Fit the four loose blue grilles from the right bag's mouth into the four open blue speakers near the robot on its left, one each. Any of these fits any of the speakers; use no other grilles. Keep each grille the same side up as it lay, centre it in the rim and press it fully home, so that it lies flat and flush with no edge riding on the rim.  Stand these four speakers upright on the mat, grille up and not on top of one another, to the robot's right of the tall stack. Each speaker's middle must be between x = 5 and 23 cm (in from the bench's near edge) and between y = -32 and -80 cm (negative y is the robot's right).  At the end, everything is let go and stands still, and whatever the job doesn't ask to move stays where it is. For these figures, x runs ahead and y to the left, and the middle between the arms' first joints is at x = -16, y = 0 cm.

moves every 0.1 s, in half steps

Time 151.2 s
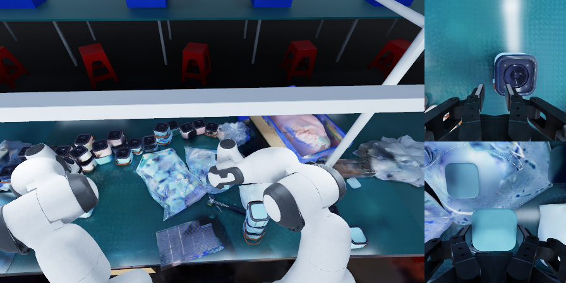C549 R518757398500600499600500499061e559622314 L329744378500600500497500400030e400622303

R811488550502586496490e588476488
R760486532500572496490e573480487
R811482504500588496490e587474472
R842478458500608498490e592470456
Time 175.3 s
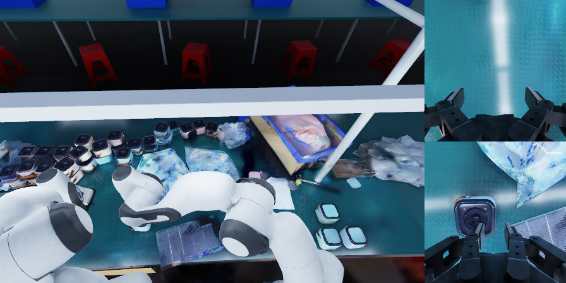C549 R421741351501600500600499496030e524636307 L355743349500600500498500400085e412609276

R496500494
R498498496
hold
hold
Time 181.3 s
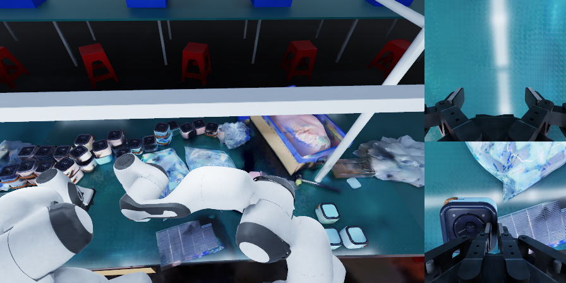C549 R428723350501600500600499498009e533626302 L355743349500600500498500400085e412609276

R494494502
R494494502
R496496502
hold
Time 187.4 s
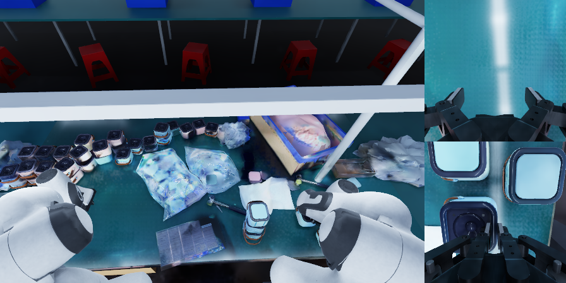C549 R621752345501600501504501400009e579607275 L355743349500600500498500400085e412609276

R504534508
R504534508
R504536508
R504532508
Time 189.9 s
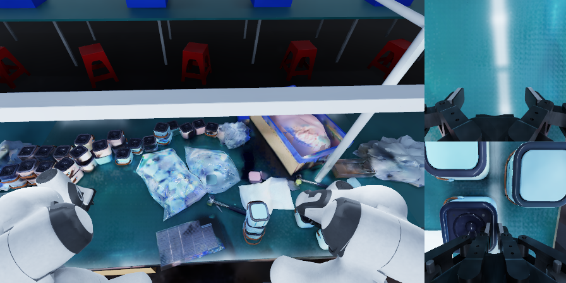C549 R622757346500600500504500400015e582608281 L355743349500600500498500400085e412609276

R504494502500500500540
R500490500500500500540
R496480494500500500540
R494472490498500500533
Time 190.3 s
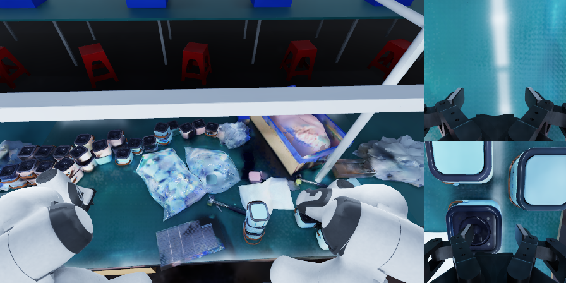C549 R623756347500600501504501400059e583608282 L355743349500600500498500400085e412609276

R491456488498500500520
R491442484498498502508
R489444482
R487452481
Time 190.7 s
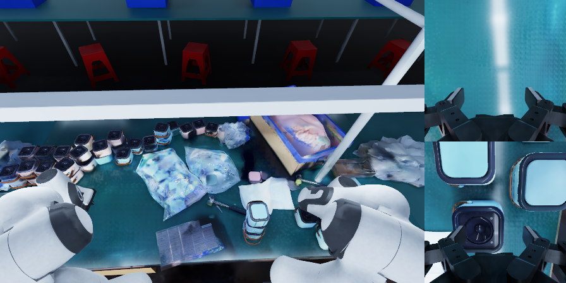C549 R624753349500600500504500400080e582608280 L355743349500600500498500400085e412609276

R485462479
R485472475
R485478475
R485478475
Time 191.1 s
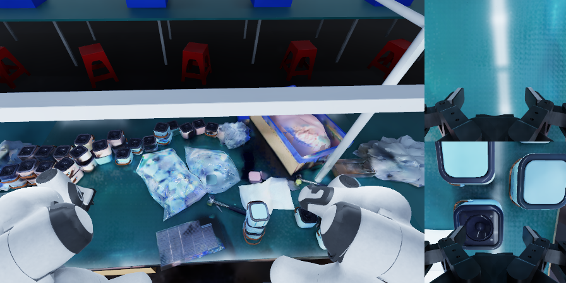C549 R623751348499600499504499400080e580607278 L355743349500600500498500400085e412609276

R487478479
R491478486
R498478492
R502482500
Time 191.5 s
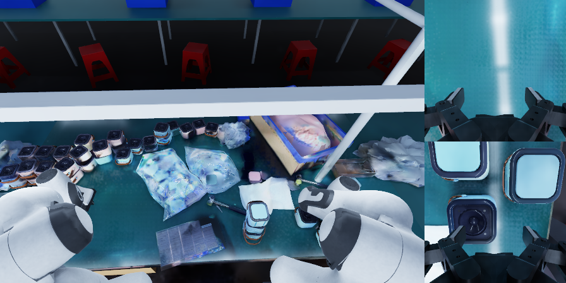C549 R621750346499600499504499400080e578607275 L355743349500600500498500400085e412609276

R504488502
R504496504
R504502504
R502506502
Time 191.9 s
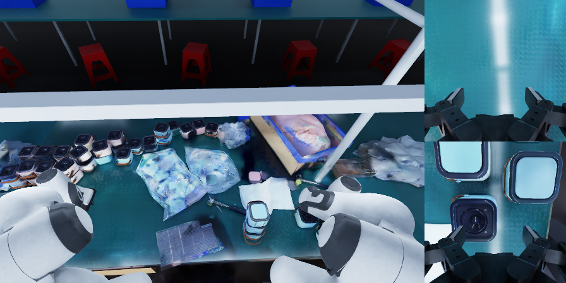C549 R622748346500600500505500400080e577607272 L355743349500600500498500400085e412609276

R502506502
R502506502
R502506502
R502506502
R502506502
R502506502
R502506502
R497506516498494500500e509502518
R481504555498478498500e514504537
R449500614498452498500e521508567
R402498679498426496500e521514605
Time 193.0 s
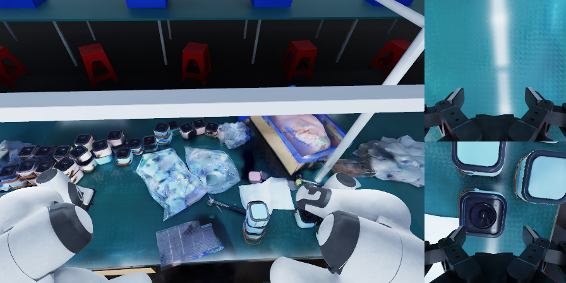C549 R618747353500600501519501402080e578607276 L355743349500600500498500400085e412609276

R340504730496402496500e515526641
R368512680496424496500e512524622
R322524688496414498500e496536638
R274534685496398498500e473550649
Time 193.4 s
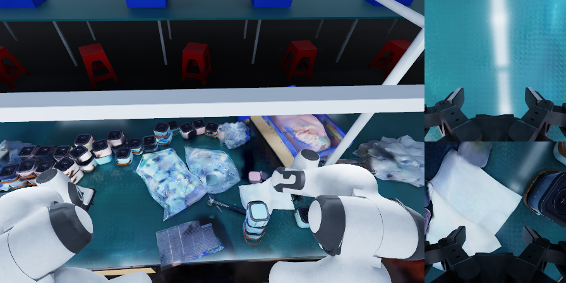C549 R592748380500600501559501419080e577610292 L355743349500600500498500400085e412609276

R324526642496418496500e471542617
R258530645496406494500e444556627
R215538623498398494500e420566622
R290528590500422496500e438554591
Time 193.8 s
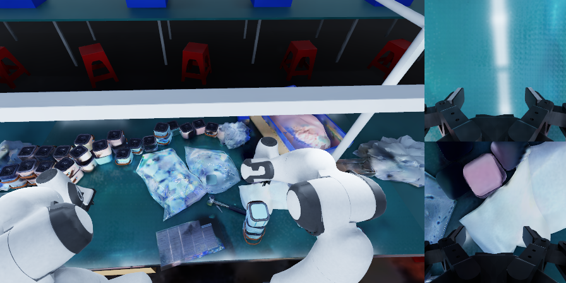C549 R559752397500600500588500452080e571616306 L355743349500600500498500400085e412609276

R261534569500422496500e422562584
R264534545500422496500e417564572
R273530530502426498500e419562560
R319522520502444498500e434550543
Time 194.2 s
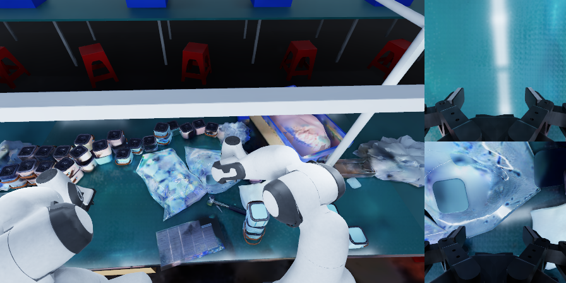C549 R516758402498600499600502494080e558625317 L355743349500600500498500400085e412609276

R397512519502466496500e461534528
R467500524502484496500
R507492530504492496500
R519486529504496496500
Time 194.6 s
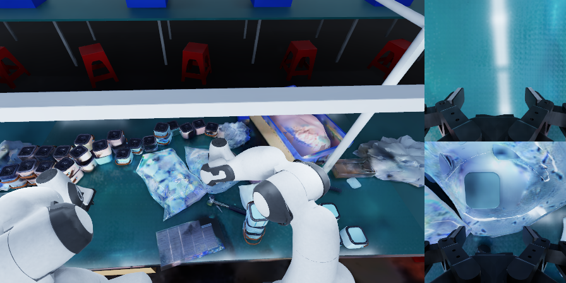C549 R505761402498600498600502504080e552628320 L355743349500600500498500400085e412609276

R515484523504498496500
R509484520504498496500
R501486514
R498492506
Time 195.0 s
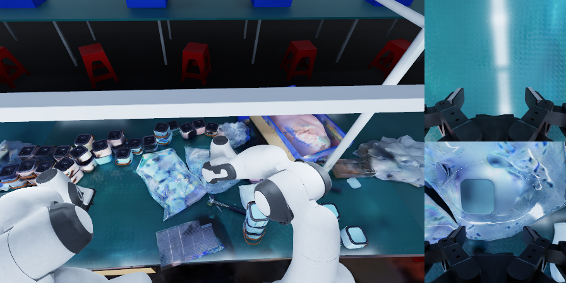C549 R508759405500600499600500506080e553628320 L355743349500600500498500400085e412609276

R496496500
R498498496
R498500496
hold
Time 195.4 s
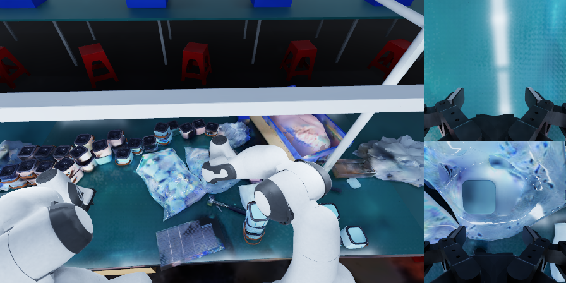C549 R507759405500600499600500505080e554628321 L355743349500600500498500400085e412609276

hold
hold
hold
R489514515
R475526531
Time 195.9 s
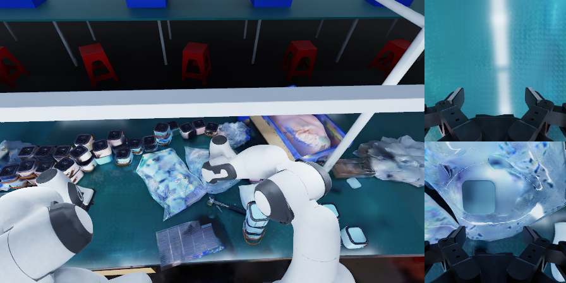C549 R507759405500600500600500504080e553629321 L355743349500600500498500400085e412609276

R462542546
R456554554
R454558554
R462550544
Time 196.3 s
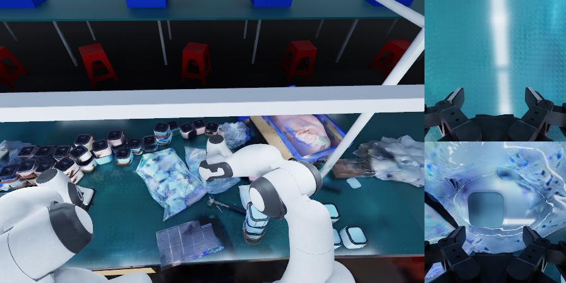C549 R503765411499600499600501504080e551635326 L355743349500600500498500400085e412609276

R471544531
R479538523
R485532517
R487528515
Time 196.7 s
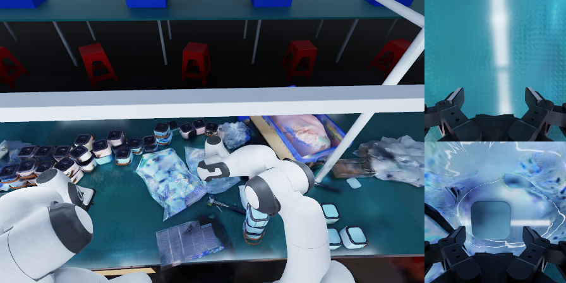C549 R500770413499600499600501504080e549640330 L355743349500600500498500400085e412609276

R489524515
R489524515
R489520513
R491520512
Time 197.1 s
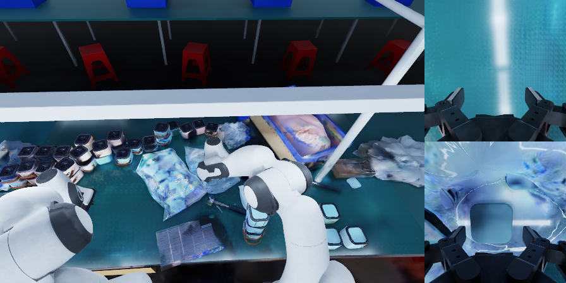C549 R500772413500600498600500504080e549642331 L355743349500600500498500400085e412609276

R491522512
R491518512
R491514512
R491510512
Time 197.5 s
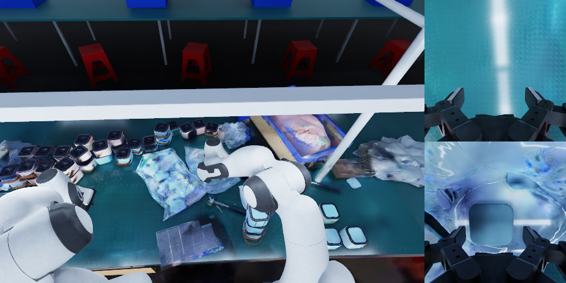C549 R500774413500600497600500504080e549643332 L355743349500600500498500400085e412609276

R491508512
R491508512
R491508512
R493508512
R494506508
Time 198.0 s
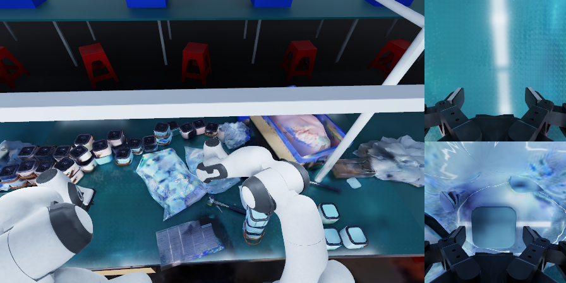C549 R499775414500600499600500505080e548643332 L355743349500600500498500400085e412609276

R498504506
hold
hold
hold
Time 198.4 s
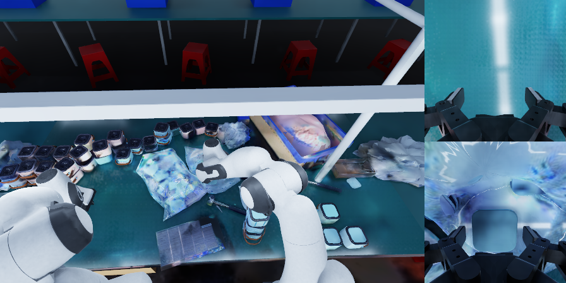C549 R499775415500600500600500505080e547644332 L355743349500600500498500400085e412609276

hold
hold
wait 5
R500498498500500500460
R500498498500500500460
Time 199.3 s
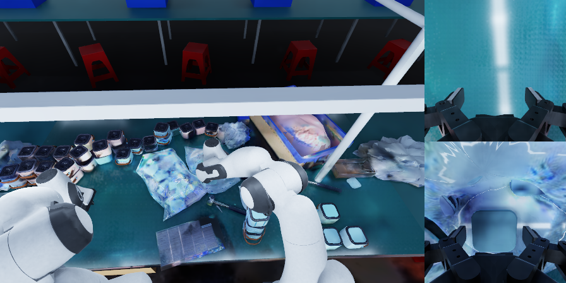C549 R499775415500600500600500505071e547644332 L355743349500600500498500400085e412609276

R500498498500500500461
R500498498500500500477
R500500496500500500479
R500500496500500500479
R500500496500500500479
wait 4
R504468492
R508434490
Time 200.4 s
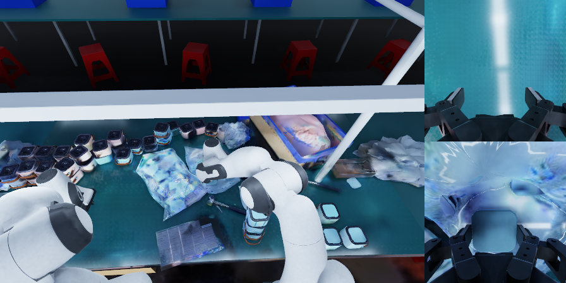C549 R499775415500600500600500505061e547643331 L355743349500600500498500400085e412609276

R530410461
R555392431
R562408421
R559430425
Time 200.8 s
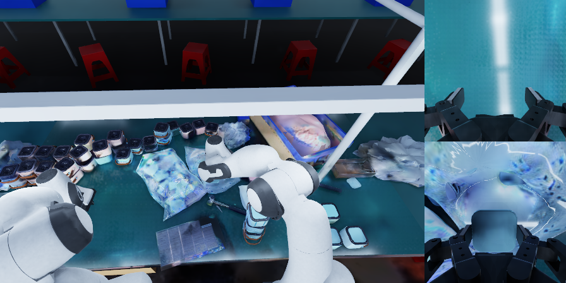C549 R502764411500600502600500505061e550635326 L355743349500600500498500400085e412609276

R545452440
R532472454
R521482467
R517484475
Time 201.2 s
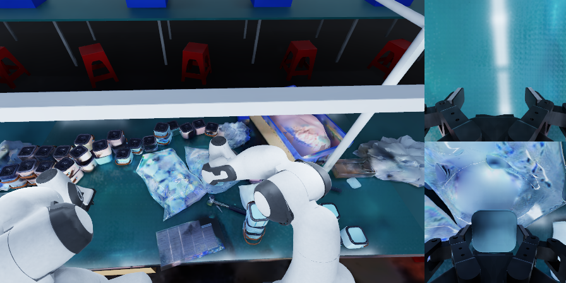C549 R508759404502600501600498504061e553628320 L355743349500600500498500400085e412609276

R515484479
R515480481
R513480483
R509480486
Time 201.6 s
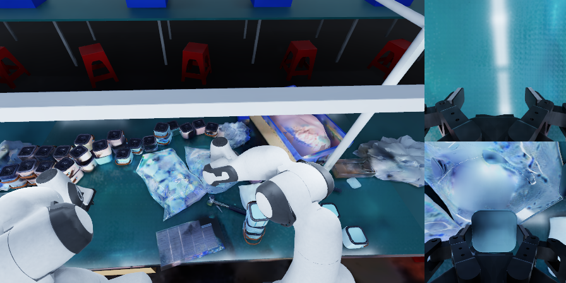C549 R509758402502600500600498504061e554627319 L355743349500600500498500400085e412609276

R508484490
R506486492
R504488492
R504488494
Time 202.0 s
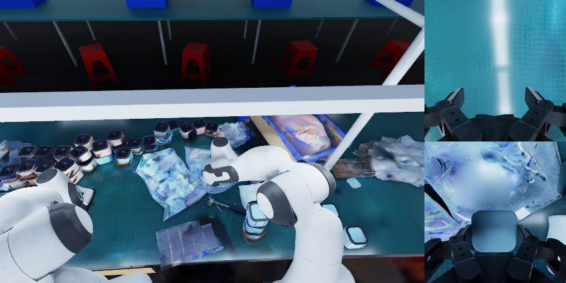C549 R510758402502600500600498504061e554626318 L355743349500600500498500400085e412609276

R504488494
R502490496
R500494496
hold
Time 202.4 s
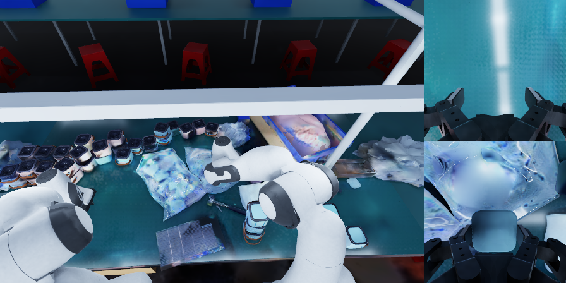C549 R510756401500600500600500505061e555625317 L355743349500600500498500400085e412609276

R496502498
R496504500
R498504502
R500504502
R500504502
R500504502
R500504502
R500504502
R532500509500510500490e510498500
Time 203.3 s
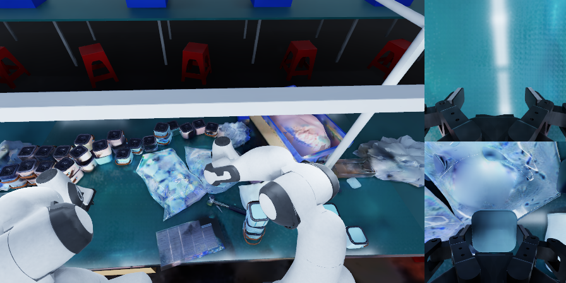C549 R510756401500600500600500504061e556624317 L355743349500600500498500400085e412609276

R623494514500536498490e537482488
R749482513502576494490e575460467
R727480508502568494490e568462465
R809466470504594494490e591442432
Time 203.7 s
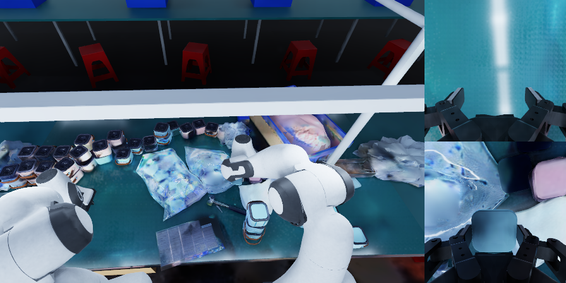C549 R539756404502600499597498476061e564622315 L355743349500600500498500400085e412609276

R710466458504570496490e563452437
R770462407504602496490e574442405
R682468418504576498490e548456420
R742468363504606500490e557448389
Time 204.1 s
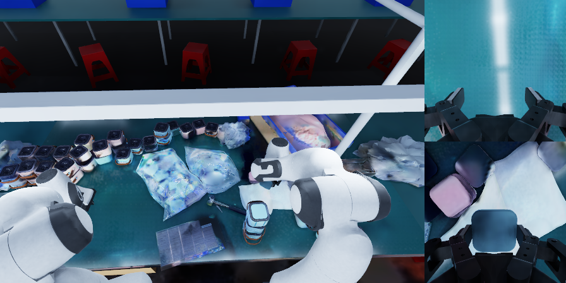C549 R578753395503600498578496437061e575616306 L355743349500600500498500400085e412609276

R764472310504628502490e556448363
R699476341504602502490e539458386
R682478315504602502490e526462373
R628480326506596502490e506470380
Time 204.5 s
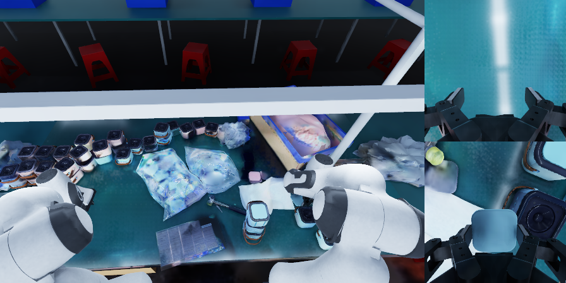C549 R614752370501600498533497406061e582610292 L355743349500600500498500400085e412609276

R580486358506580502490e495478400
R536486410506552502490e493484428
R504486460504526500490
R490486494504514500490
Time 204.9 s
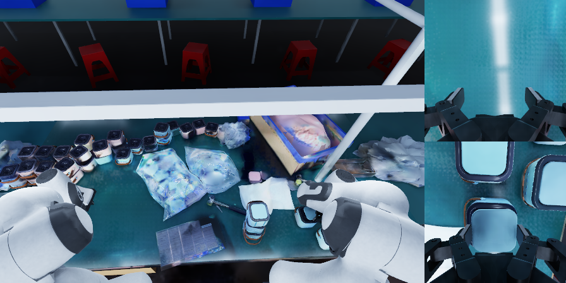C549 R623752354499600499509499400061e583608282 L355743349500600500498500400085e412609276

R488490507502508500490
R490492508502506500490
R490492508
R490492506
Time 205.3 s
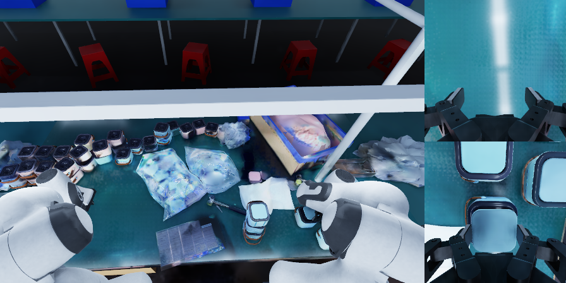C549 R622751355499600500506500400061e582608281 L355743349500600500498500400085e412609276

R494494504
R498494502
hold
hold
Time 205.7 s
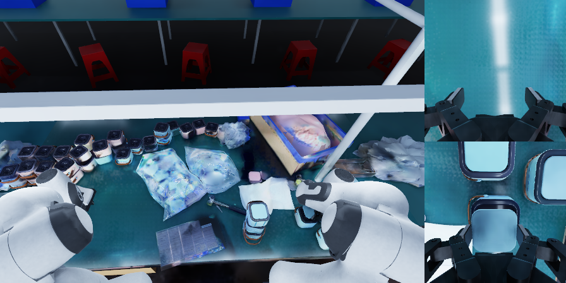C549 R621750356500600500505500400061e582608281 L355743349500600500498500400085e412609276

R500500496
R500502496
R500502496
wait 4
R502510500
R502518500
R502518500
R504524502500502498490
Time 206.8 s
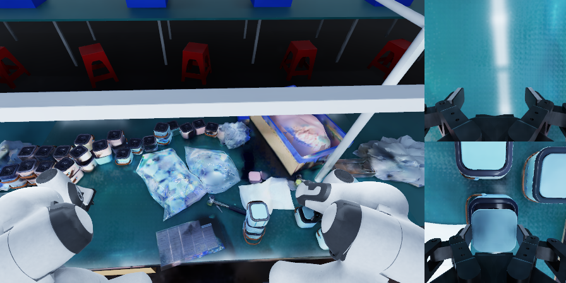C549 R620751355499600500505500400061e582608281 L355743349500600500498500400085e412609276

R506528506
R506532506
R506538508
R508542508
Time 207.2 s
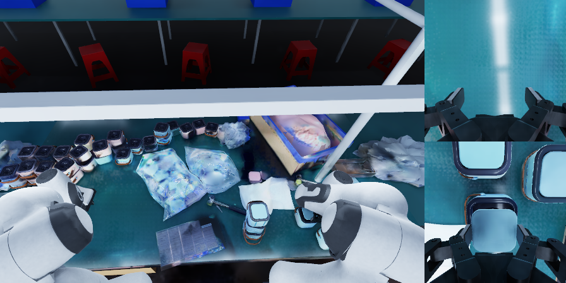C549 R620752354500600501505501400061e582608281 L355743349500600500498500400085e412609276

R508544510
R508540510
R508534510
R509528512
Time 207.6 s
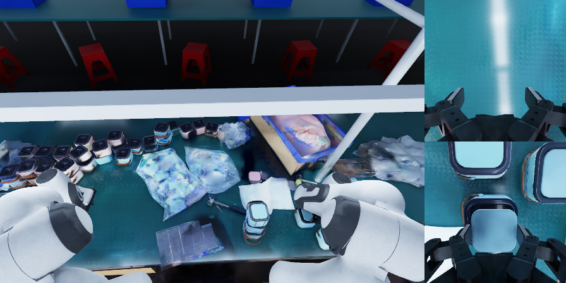C549 R620754354500600500504500400061e583608284 L355744349500600500498500400085e412609276

R507524512
R507522514
R507522512
R504518510
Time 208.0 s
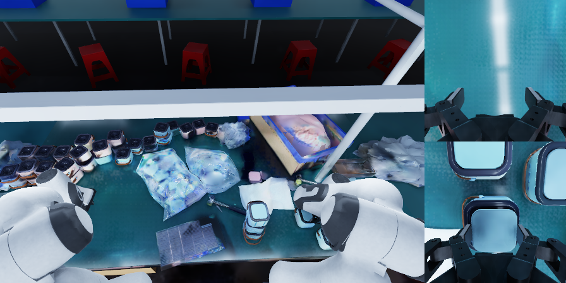C549 R621756355500600501504501400061e584609286 L355744349500600500498500400085e412609276

R504512510
R502506504
hold
hold
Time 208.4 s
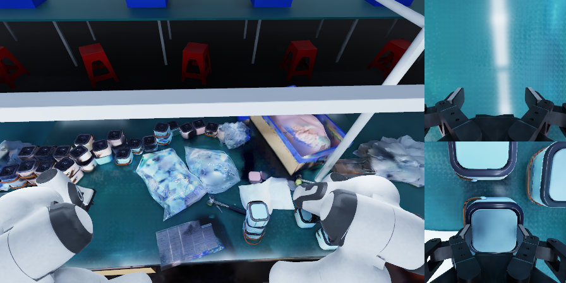C549 R621758355500600500504500400061e584610288 L355744349500600500498500400085e412609276

hold
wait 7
R500496500500500502515
R500494500500500502515
R500478498500500500515
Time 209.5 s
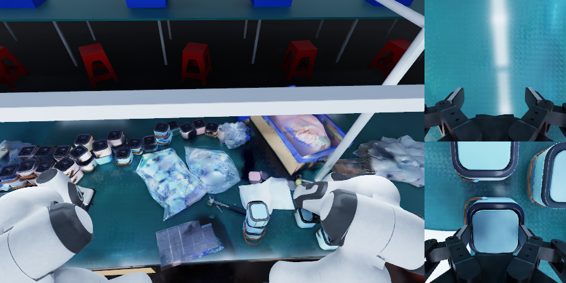C549 R621757356500600500505500400068e584610288 L355744349500600500498500400085e412609276

R498460496500500500508
R496464492
R493468488
R491474484
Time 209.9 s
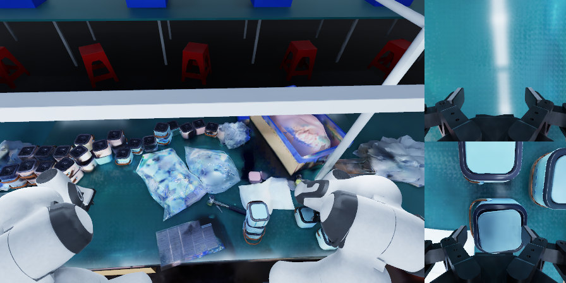C549 R622755358500600500505500400076e584609287 L355744349500600500498500400085e412609276

R491480482
R491482480
R491484482
R493488484
